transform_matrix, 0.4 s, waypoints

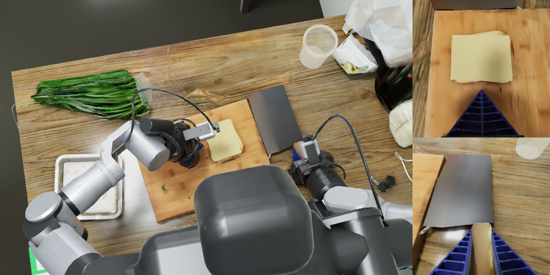R 281 -272 18, 76 9 -65, 16 -99 5, 31. L 336 1 43, 7 -55 -84, -99 -13 0, 0. Camera 41 47 1444, 22 -4 -97, -20 -98 0
right matrix: 0.631 0.162 0.758 0.281 0.140 -0.986 0.095 -0.272 0.763 0.046 -0.645 0.018; gripper: 0.031
left matrix: 0.105 -0.992 0.069 0.336 -0.829 -0.126 -0.545 0.001 0.550 0.000 -0.835 0.043; gripper: 0.000

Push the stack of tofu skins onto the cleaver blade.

right gripper: 0.000
left matrix: 0.105 -0.992 0.068 0.331 -0.829 -0.125 -0.545 0.000 0.549 0.001 -0.836 0.036
